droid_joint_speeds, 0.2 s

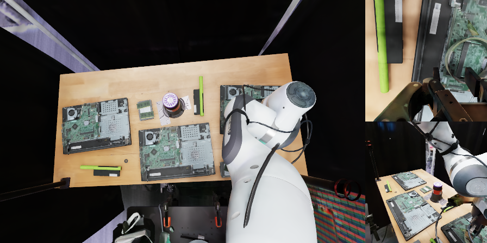R joints 3 28 -19 -113 15 140 49, 587 -167 98, 0 0 -100, 97 25 0, 40. Camera 424 58 861, 16 10 -98, 13 -99 -8

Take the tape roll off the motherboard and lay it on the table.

[-0.03, 0.15, 0.05, 0.03, 0.07, 0.11, -0.03, 0.55]
